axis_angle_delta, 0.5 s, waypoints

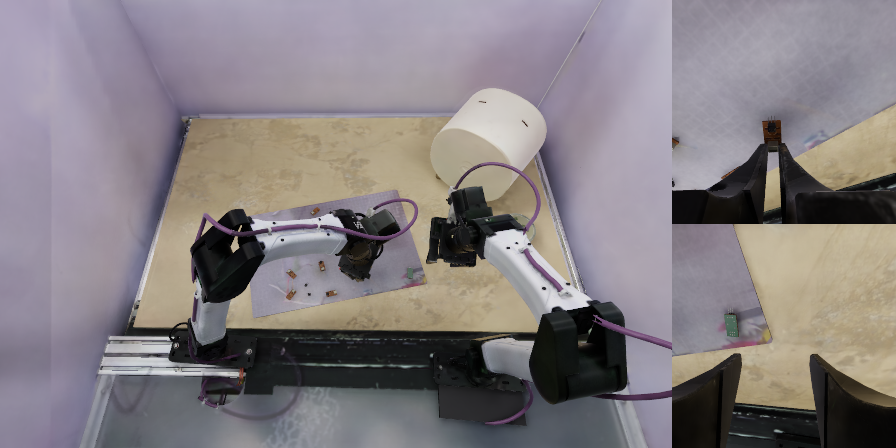R 241 -222 81, 33 15 -93, -1 -99 -16, 54. L 204 -21 34, 20 -11 -97, -36 -93 3, 7. Camera -139 -23 915, 48 7 -87, 8 -100 -3

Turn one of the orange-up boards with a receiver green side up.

right position: 1.6 5.2 4.0; rotation: 0.99 -0.11 0.11 25.2; gripper: 5.4
left position: 2.4 1.2 5.0; rotation: -0.99 0.11 0.11 19.9; gripper: 0.0
